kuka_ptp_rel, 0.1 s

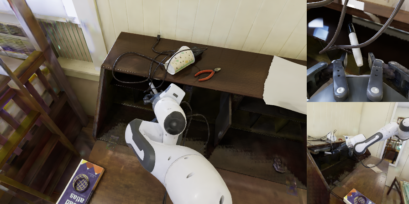R joints -41 49 43 -103 -23 189 -21, 821 7 157, 76 29 -58, 37 -93 3, 45. Camera 265 -81 866, 58 11 -81, 19 -98 0

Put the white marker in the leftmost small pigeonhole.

PTP_REL {A1 0.05, A2 -0.01, A3 -0.06, A4 -0.02, A5 0.03, A6 0.04, A7 0.10}
GRIP(4.8)
